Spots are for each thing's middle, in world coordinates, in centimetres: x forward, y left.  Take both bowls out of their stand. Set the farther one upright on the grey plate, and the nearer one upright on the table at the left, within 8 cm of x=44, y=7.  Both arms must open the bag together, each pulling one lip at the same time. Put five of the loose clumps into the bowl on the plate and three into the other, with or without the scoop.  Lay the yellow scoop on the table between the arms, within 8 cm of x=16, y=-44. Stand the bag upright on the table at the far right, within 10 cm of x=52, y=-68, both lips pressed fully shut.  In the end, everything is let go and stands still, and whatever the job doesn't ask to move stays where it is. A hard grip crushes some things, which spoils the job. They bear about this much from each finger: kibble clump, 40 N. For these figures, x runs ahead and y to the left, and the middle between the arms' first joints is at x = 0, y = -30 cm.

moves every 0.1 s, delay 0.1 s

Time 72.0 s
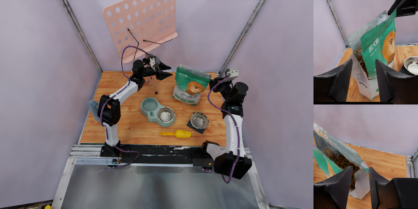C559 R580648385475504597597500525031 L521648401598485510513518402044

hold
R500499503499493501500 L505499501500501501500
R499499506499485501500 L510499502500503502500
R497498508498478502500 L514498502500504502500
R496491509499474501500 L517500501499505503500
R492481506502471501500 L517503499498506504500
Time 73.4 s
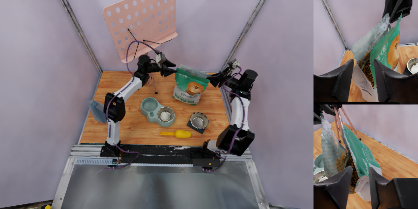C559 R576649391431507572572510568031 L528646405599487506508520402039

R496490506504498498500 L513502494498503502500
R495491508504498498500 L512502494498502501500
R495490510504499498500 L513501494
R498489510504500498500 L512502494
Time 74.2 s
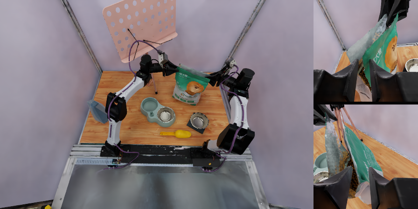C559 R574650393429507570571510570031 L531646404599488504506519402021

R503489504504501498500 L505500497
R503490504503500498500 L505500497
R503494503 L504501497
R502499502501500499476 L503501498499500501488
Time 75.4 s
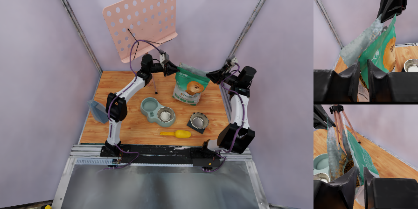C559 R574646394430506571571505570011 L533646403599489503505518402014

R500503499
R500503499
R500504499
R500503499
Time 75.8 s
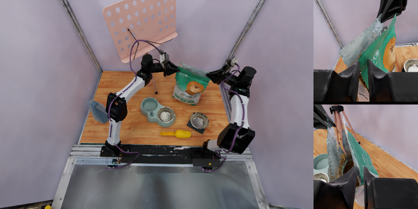C559 R574646394429505571571504571010 L533646403599489503505518402014

R500503499
R499503499
R500503499
R500503499
R500503499
R499503499
R499503499
R499503499
R500503499
R500503499
R500503499
R499503499
R499502499
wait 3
R502500505497500503491 L497501495503500499500
R505498509495500505491 L495501491506501499500
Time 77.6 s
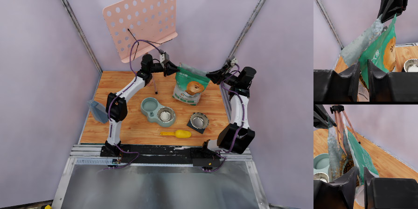C559 R574646394429505570571504571010 L533646403599489503505518402014

R507497514493500509491 L493502486510501499490
R509495520490500511491 L490503481512501500490
R511496524489500513491 L488504478515501500490
R513496527488501514491 L488506476516501501490
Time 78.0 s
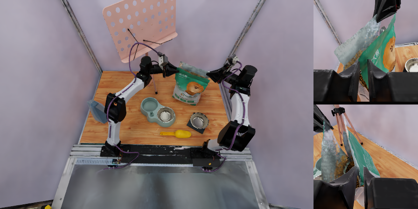C559 R575645396428505569569512571010 L531646401599487501505525403013

R514498529488501515491 L488507475518501501490
R515499530487502516491 L487509474519501501490
R516500532486502516492 L487511473521501501490
R517502534485503516492 L487512473521500501504
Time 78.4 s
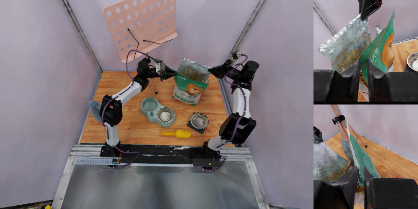C559 R578643402427502568566527570009 L528647394599486498504538408012

R517504534485503516504 L488514473522500501500
R517506534485504517500 L489515474522499500500
R516508533485504516500 L489517474521499500490
R516510533485504516500 L490518475520498500504
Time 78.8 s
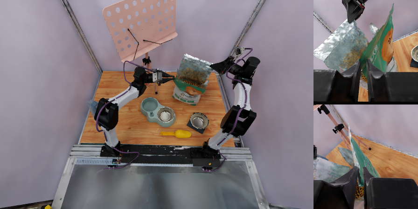C559 R583643410427501569562545565009 L524649387599486496504556417010

R516511532485504514500 L491519476519498501500
R515512529486504513500 L492518479518497501500
R511511522489503509500 L495515484513498501500
R509511518491502508514 L497514486511498501514
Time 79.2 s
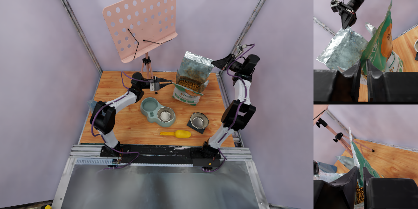C559 R587644418430501571557561555008 L520653382599486494506569428010

R508510516492501506500 L497514487509498501505
R508509516494501505500 L497514486507498501500
R507495513501500501491 L496507486505499500495
R506482511507501498490 L495501486506499499500
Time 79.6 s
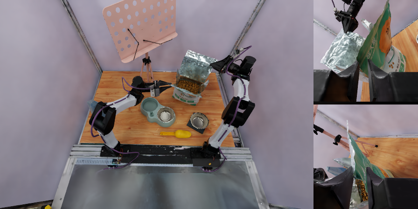C559 R588653421430506572549576541022 L520658380599488495506575435015

R506475511510501496492 L494498484506499498500
R506477512510501496500 L494499483506499499500
R506480512510500496500 L494498484505500499500
R505481510510500496500 L496496486503500499500
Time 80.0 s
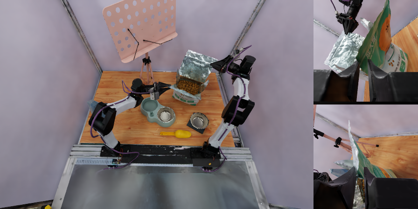C559 R589654424431508572546581536012 L519660379599488496507580440015

R504480507511500495500 L496496487
R502478505512500494500 L497496488
R502476505514500493500 L497496488
R502476505514500493500 L497496489
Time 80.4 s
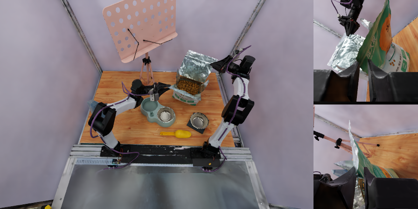C559 R590655425431508572545583533012 L519660378599487496508581442015

R502478505514500493500 L497496489
R502482504512500494500 L497496490
R502488503509500495500 L499498494
R501493502507500496500 L500502498
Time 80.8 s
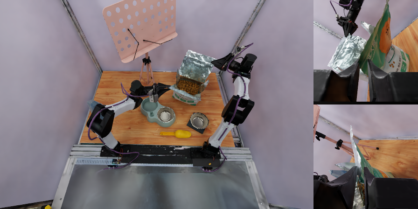C559 R590651425432506573547580538012 L519658376599486495508582443015

R501497502504500497500 L500505501
L500505501
L500505502
L500504502
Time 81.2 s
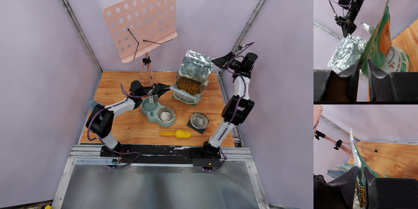C559 R590649426432504573550575543012 L518658375599486495508582443015

L500503502
L500503502
L500503501
L500503501
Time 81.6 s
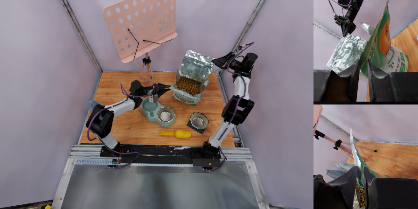C559 R590649426432504573550575544012 L518658375599486495508581442015

L500502501
L500502501
L500502501
hold
hold
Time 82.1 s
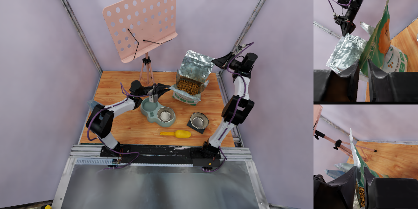C559 R590649426432504573550575543012 L518658375599487495508581442015

hold
hold
hold
R500500500500500500519 L500501501500500500515
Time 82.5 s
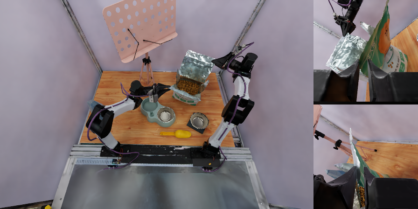C559 R590650426432504573550575543012 L518658375599487495508581442015

R500499500500500500518 L500501501500500500515
R500499500500500500514 L500501501500500500512
R500500500
hold
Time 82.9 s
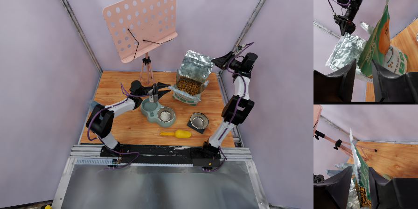C559 R590649426432504573550575543030 L518659375599487495508581441029

hold
R509500489 L485501500500499500500
R518500478498501498500 L471503501499498500500
R524499467497502497500 L458504499498498500500
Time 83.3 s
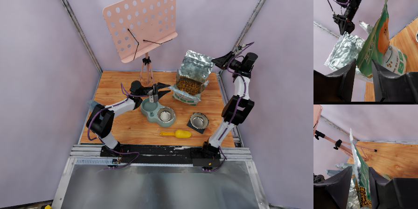C559 R591649426432504573550575543030 L518661376599488496508580440030

R520498468497501498500 L464493497
R503490465495503493508 L468483490498497499500
R485483464492505487508 L473483486494493500500
R471480459488507483512 L469490484488489501500
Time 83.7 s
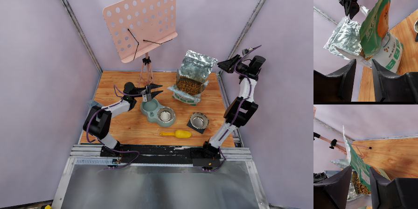C559 R600652420437511577554577534035 L506665378599489504511576436030

R464474456487509480507 L466495489484486502500
R467479461489507484505 L471500497485487502500
R467487462488508485507 L473507500484486503500
R469495465487510486507 L473511499482486503500
